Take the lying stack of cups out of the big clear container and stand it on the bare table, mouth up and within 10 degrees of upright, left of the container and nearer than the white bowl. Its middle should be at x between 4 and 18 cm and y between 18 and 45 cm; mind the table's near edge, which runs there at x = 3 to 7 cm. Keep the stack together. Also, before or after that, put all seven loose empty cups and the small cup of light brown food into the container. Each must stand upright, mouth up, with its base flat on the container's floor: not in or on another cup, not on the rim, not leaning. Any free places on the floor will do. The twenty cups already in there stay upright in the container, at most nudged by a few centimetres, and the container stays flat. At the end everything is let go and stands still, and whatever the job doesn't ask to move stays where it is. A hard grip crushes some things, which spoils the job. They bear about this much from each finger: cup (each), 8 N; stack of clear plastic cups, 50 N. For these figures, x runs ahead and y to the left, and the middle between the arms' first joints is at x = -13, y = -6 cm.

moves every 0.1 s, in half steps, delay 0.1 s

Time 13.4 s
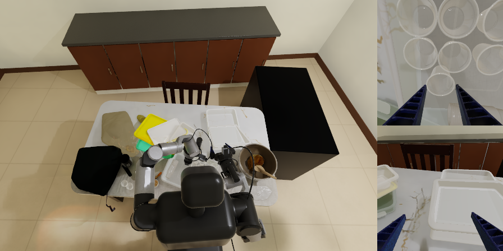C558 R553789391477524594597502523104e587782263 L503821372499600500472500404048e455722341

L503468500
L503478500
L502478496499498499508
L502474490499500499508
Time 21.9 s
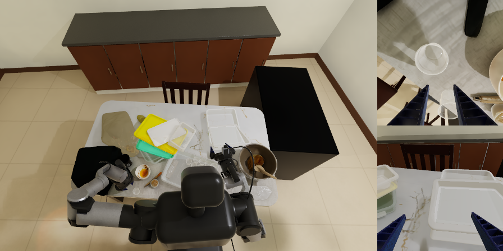C558 R553789391477524594597502523104e587782263 L402823327500600500572500570040e386709282

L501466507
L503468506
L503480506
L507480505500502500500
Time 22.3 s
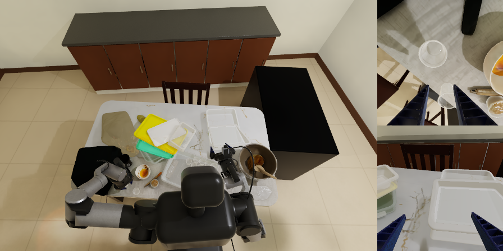C558 R553789391477524594597502523104e587782263 L402818327500600500572500570040e387706280

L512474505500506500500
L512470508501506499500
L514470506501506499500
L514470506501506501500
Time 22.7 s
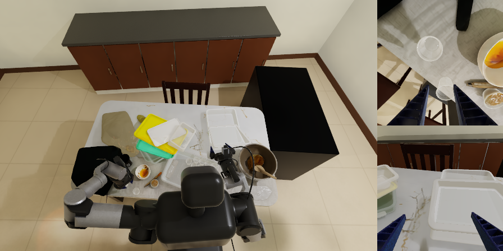C558 R553789391477524594597502523104e587782263 L404813327500600499573500568040e387703280

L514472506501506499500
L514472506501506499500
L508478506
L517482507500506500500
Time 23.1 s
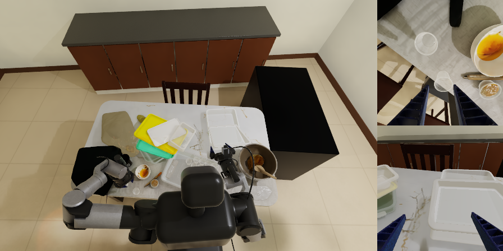C558 R553789391477524594597502523104e587782263 L406808328500600500576500565040e388701279

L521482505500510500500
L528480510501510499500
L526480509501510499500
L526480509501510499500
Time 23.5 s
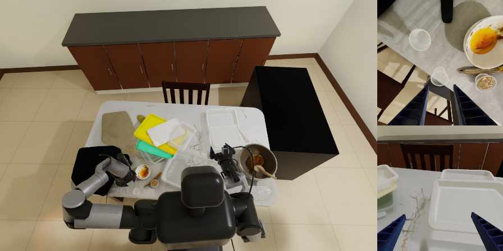C558 R553789391477524594597502523104e587782263 L409804328500600499579500561040e388700279

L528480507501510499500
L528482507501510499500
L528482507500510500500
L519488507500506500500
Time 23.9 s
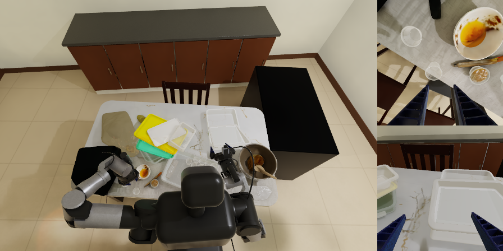C558 R553789391477524594597502523104e587782263 L414801329500600499583500556040e388700280

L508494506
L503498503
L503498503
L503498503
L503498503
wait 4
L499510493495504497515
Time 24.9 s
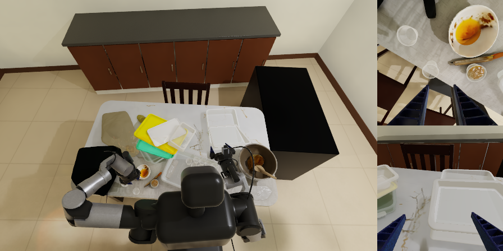C558 R553789391477524594597502523104e587782263 L416800330500600500584500554040e388701281

L498520486489506494515
L494526481486504494509
L494526481486504494500
L495520486490502495500
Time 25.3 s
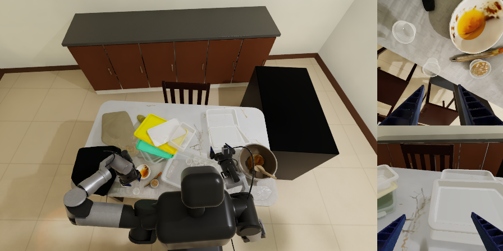C558 R553789391477524594597502523104e587782263 L416803328504600493587500550055e387704283

L495520486489502497500
L495524483486504494500
L494528481485506492500
L491528481486504494500
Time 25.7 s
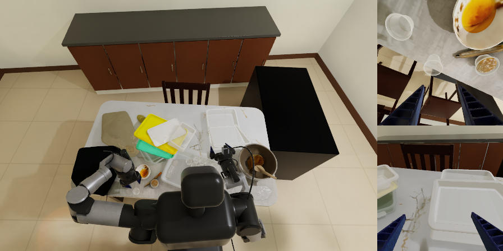C558 R553789391477524594597502523104e587782263 L416807325508598484588500547055e387709285

L495520486489502497500
L494520484489504497500
L495524483488506492500
L495526480485504492500
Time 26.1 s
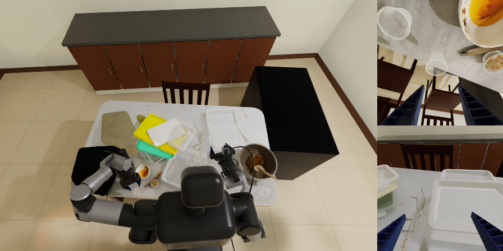C558 R553789391477524594597502523104e587782263 L415812322512596476590500543055e387714288

L494526481485504495500
L495520486489502497500
L496522493
L496528496
